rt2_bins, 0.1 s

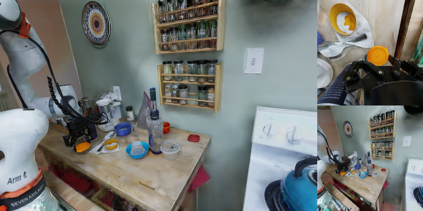R 295 171 37, 0 -2 -100, -100 -1 0, 78. Camera -70 -618 519, 77 54 -35, 54 -83 -9

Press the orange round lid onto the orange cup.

0 140 119 128 128 128 128 144
